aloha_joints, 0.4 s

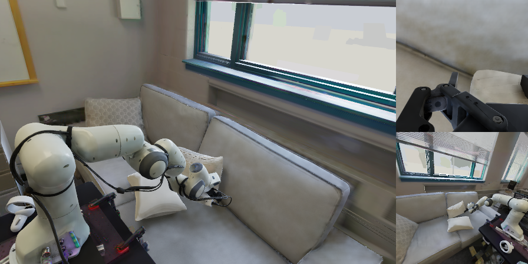R joints 1 99 0 -52 -10 178 -9, 748 32 65, 44 2 -90, -30 95 -13, 79. Camera -63 -677 1059, 61 65 -45, 74 -67 4
[0.015, 1.728, 0.000, -0.899, -0.173, 3.113, -0.164, 0.95]

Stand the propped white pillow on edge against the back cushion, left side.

[0.028, 1.731, -0.009, -0.890, -0.158, 3.113, -0.149, 0.95]
